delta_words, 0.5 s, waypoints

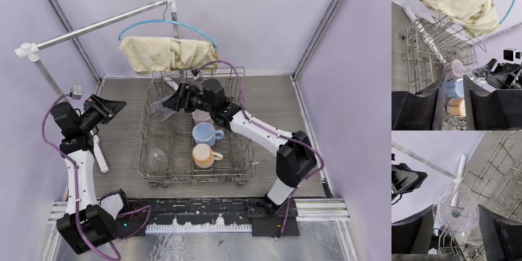R -106 659 501, -86 20 47, 45 73 51, 68. L -294 636 481, 43 14 89, 59 -79 -16, 28. Camera 953, -2 87 50, 100 2 0

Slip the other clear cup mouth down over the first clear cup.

R left 39 down 46 near 44 tipaway 1 ccw 7 tipright 20 close 41 L left 64 down 15 near 31 cw 1 tipleft 24
